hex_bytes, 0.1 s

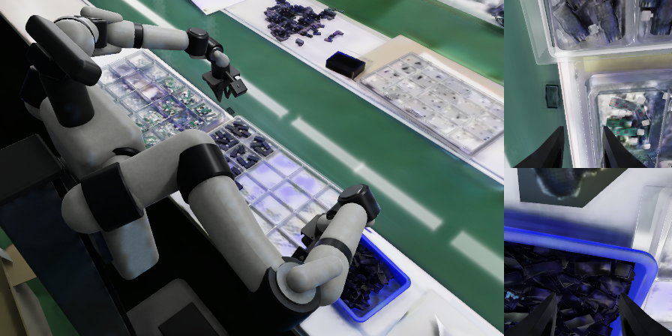R 165 908 552, 1 100 0, -72 1 69, 44. L -95 887 1124, 0 100 2, -80 2 -60, 27. Camera 981, 0 74 68, 100 0 0

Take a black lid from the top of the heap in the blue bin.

7F27FD80C80D7F67E88177EB7B28377F481D82AB0A
